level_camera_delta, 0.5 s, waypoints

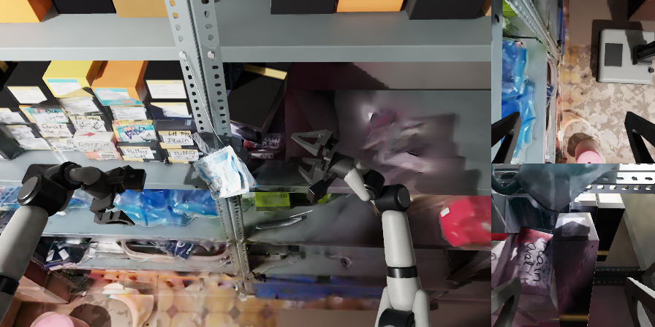R 95 663 509, -88 1 47, -1 -100 0, 89. L -300 735 402, 44 90 -1, -2 0 -100, 89. Base. Camera 816, -3 82 58, 100 4 0

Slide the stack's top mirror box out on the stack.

R427497550500500500500 L500500500500500500499
